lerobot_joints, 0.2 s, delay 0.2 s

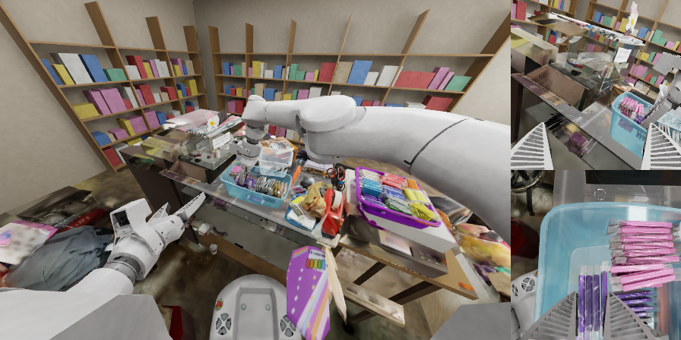R joints 21 15 -113 -26 58 -55 53, 484 85 95, 10 19 -98, 92 -39 2, 33. L joints 140 -18 -9 -168 -16 30 -12, 236 260 208, 95 0 -33, 11 -95 31, 119. Base. Camera -95 26 593, 80 0 -60, 1 -100 2
{"right_j1.pos": 20.6, "right_j2.pos": 14.7, "right_j3.pos": -113.1, "right_j4.pos": -26.3, "right_j5.pos": 58.2, "right_j6.pos": -54.5, "right_j7.pos": 52.7, "right_grip.pos": 28, "left_j1.pos": 140.5, "left_j2.pos": -18.3, "left_j3.pos": -8.9, "left_j4.pos": -168.4, "left_j5.pos": -15.9, "left_j6.pos": 30.3, "left_j7.pos": -12.0, "left_grip.pos": 99, "forward.pos": 0.0, "left.pos": 0.0, "turn_left.pos": 0.0}

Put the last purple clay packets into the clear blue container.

{"right_j1.pos": 14.9, "right_j2.pos": 16.7, "right_j3.pos": -108.7, "right_j4.pos": -20.2, "right_j5.pos": 50.2, "right_j6.pos": -52.6, "right_j7.pos": 54.3, "right_grip.pos": 24, "left_j1.pos": 140.5, "left_j2.pos": -18.3, "left_j3.pos": -8.9, "left_j4.pos": -168.4, "left_j5.pos": -15.9, "left_j6.pos": 30.3, "left_j7.pos": -12.0, "left_grip.pos": 99, "forward.pos": -0.2, "left.pos": -0.2, "turn_left.pos": 0.0}
